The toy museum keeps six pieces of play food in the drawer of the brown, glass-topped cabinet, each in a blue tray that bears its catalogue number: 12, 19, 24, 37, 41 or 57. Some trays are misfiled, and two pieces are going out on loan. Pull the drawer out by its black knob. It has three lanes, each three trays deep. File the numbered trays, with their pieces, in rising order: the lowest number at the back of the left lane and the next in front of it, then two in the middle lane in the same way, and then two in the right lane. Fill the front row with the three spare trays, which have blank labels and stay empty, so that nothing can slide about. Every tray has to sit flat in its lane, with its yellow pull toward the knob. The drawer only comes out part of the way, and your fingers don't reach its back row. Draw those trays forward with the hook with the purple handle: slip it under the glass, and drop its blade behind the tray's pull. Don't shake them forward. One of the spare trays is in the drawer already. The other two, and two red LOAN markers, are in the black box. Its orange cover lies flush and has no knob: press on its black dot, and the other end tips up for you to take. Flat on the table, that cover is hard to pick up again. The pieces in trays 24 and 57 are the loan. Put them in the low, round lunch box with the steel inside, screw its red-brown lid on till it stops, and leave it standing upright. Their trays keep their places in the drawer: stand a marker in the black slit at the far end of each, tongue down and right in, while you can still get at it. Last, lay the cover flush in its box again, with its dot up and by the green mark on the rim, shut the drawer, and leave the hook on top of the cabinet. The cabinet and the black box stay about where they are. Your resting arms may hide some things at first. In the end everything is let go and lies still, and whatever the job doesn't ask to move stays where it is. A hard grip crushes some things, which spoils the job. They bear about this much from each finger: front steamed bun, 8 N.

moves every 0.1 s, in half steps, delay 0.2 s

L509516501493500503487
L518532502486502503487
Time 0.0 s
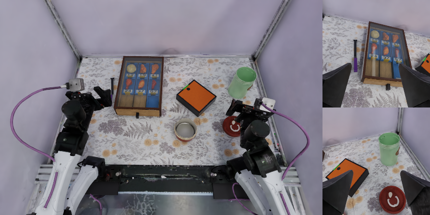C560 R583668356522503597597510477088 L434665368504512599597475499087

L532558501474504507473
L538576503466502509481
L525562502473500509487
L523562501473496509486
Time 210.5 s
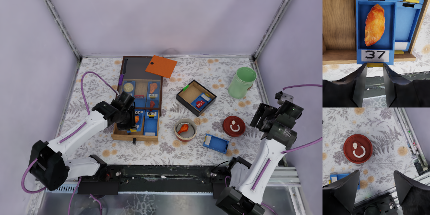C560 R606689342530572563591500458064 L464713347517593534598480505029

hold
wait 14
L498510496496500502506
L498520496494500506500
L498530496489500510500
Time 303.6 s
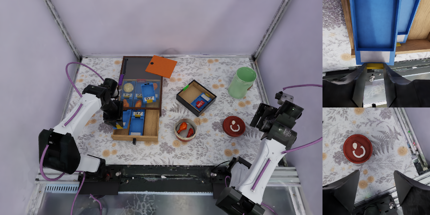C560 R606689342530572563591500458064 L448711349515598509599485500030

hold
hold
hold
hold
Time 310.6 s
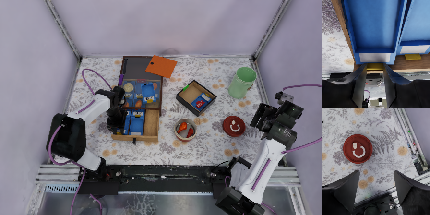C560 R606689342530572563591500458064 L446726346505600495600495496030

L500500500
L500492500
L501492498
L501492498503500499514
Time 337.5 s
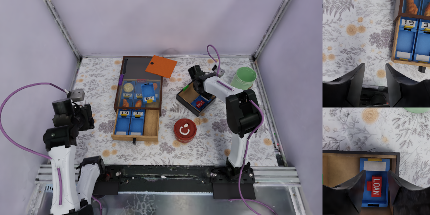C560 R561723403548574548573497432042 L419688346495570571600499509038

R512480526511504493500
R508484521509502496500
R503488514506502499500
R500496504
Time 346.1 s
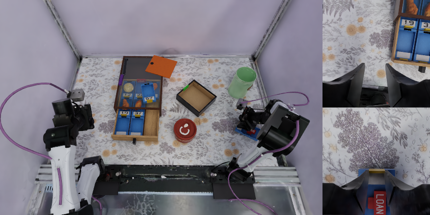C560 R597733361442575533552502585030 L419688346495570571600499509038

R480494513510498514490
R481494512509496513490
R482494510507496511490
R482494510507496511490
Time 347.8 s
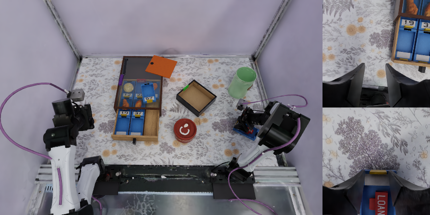C560 R594734362437568536552502585044 L419688346495570571600499509038

R504496505
R504496505
R504496505
R502496504
R502496504
R503496502
R503496502
R503498502
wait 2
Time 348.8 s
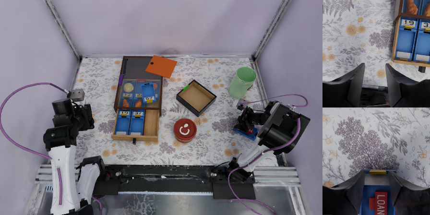C560 R594733363437569537552502585044 L419688346495570571600499509038

hold
R500482500
R500464500
R504446498496510495506
R506438494493522493506
R507460488484536492511
R512484484478546491507
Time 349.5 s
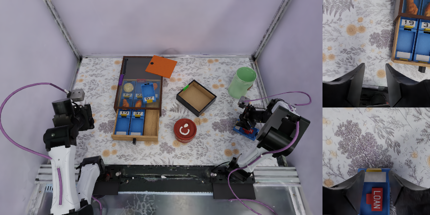C560 R595727364439569540553498585047 L419688346495570571600499509038

R516512482470552491510
R520530480469556490505
R524536480467558489506
R528534485470560488500
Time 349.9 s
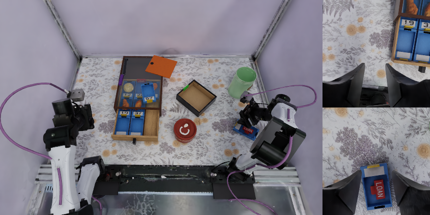C560 R596720364450573547567498575058 L419688346495570571600499509038

R532530487470560488500
R535530486471562486500
R535530486470562488500
R534530484471564486500
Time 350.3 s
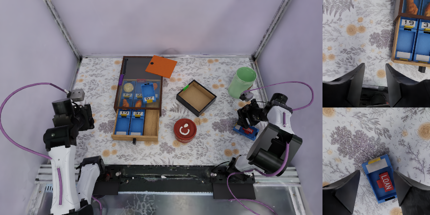C560 R598722362464580548582502557062 L419688346495570571600499509038

R534528484471564489500
R536526485471564489500
R536524485471564489500
R537522486471564489500
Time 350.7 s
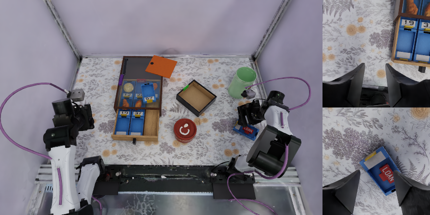C560 R601723361479587545593504536062 L419688346495570571600499509038

R539520491473564490500
R540518492472564492500
R540518492472564492500
R537516490471562494500
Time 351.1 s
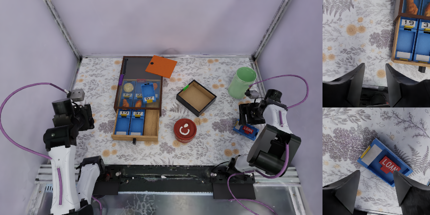C560 R603724359491592539599505511062 L419688346495570571600499509038

R535516489470562495500
R534516488470562495500
R533516485471562498500
R532518483471562498500
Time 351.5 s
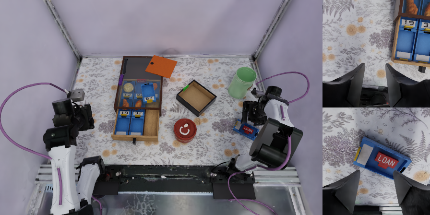C560 R607725359499596529599506485062 L419688346495570571600499509038

R531516481472558499500
R532516483473556497500
R528516482479542496500
R524514484483530494500
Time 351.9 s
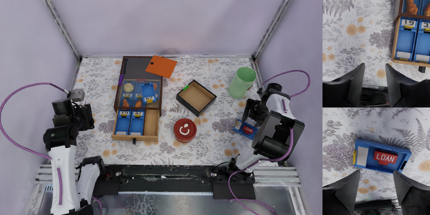C560 R608725359501598519593506463062 L419688346495570571600499509038

R521514485486520491500
R521514489489514491500
R521514492491512492500
R521514492491512492500
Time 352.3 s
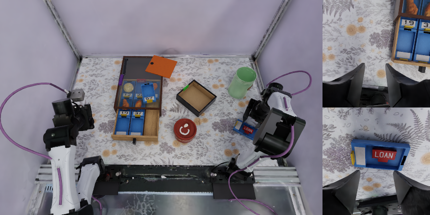C560 R609726358501599514588506453062 L419688346495570571600499509038

R520512494494510491500
R517506496495506492500
R512502500499504494500
R507500504
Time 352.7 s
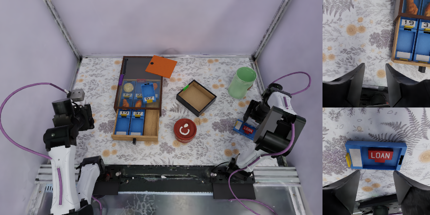C560 R610727357504599510586502449062 L419688346495570571600499509038

R504500505
R501500506
hold
hold
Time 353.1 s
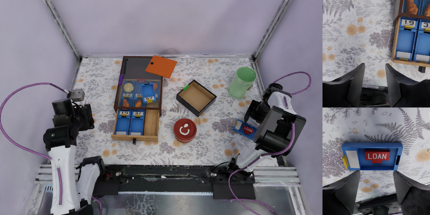C560 R612727357506599509585500448062 L419688346495570571600499509038

hold
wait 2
R499510502491498506500
R501522503482500514500
R503530502472500518500
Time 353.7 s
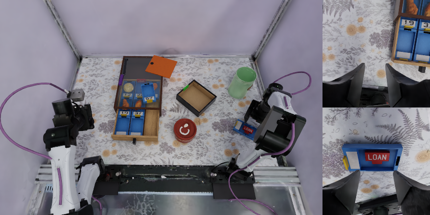C560 R612727357506599510585500448062 L419688346495570571600499509038

R498530492470500521500
R493522484471500520500
R488512481478500517500
R489510484479500515500
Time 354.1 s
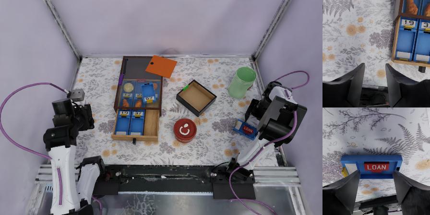C560 R615733360501600500585499447062 L419688346495570571600499509038

R487510483479500515500
R489512484478500517500
R489510484478500517500
R487504480482500514500
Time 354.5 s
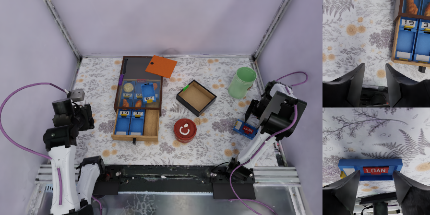C560 R615735361496600492585499447062 L419688346495570571600499509038

R485498479488500511500
R483494478492498509500
R484494480492498509500
R484494480493498507500
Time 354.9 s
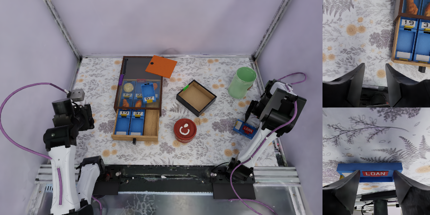C560 R616737361493599486584499446062 L419688346495570571600499509038

R484494480493498507500
R486496484495498508500
R489496488496500507500
R491498492
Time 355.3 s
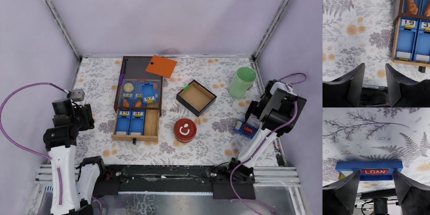C560 R615736360491598484584499446062 L419688346495570571600499509038

R496500495
hold
hold
hold
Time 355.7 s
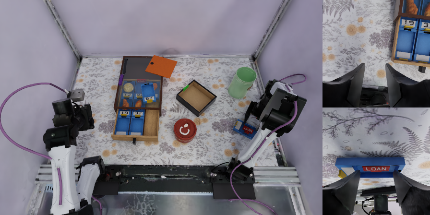C560 R614736359489598483584500446062 L419688346495570571600499509038

R499506497
R499512494497498501500
R497516493494500501500
R495522492493500503500
R495526490491500504500
R495526490491500504500
R495520492493500503500
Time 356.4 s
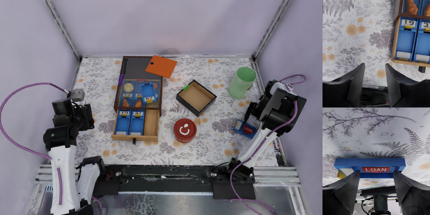C560 R613737358488598481585500447062 L419688346495570571600499509038

R498512496
R499508497
R499508497
R499508497
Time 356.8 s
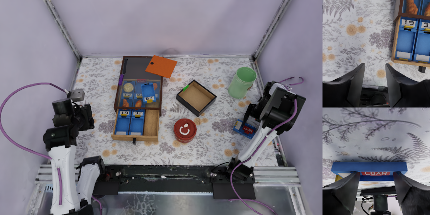C560 R613739357486597479585500447062 L419688346495570571600499509038

R499508497
R499506497
R498506499
R500504500
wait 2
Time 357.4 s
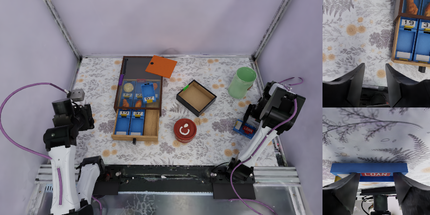C560 R613740357486597478585500447062 L419688346495570571600499509038

hold
R502500501501500498460
R502500501501500498460
R502500501501500498460
R502500501501500498460
R502500501501500498460
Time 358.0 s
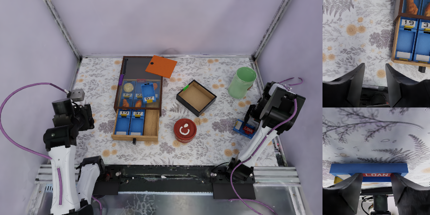C560 R613740357486597478585500447052 L419688346495570571600499509038

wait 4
R502482501
R502464501
R491432504504494498490
R481398504507486497490
R456396510516484493490
R432406518525482490490
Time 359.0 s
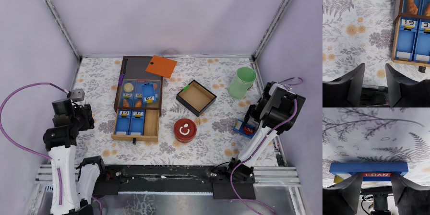C560 R612738356486596478585500447052 L419688346494570571600499509038

R411430517528482489490
R425458507519490493490
R428470514522496495490
R427474522528498494490
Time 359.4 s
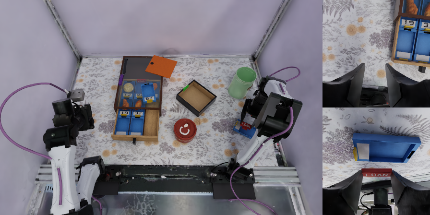C560 R603727358493599487590500457052 L419688346494570571600499509038

R411470524531496491490
R428468528529496495490
R431466535532498494490
R429470533531500496490
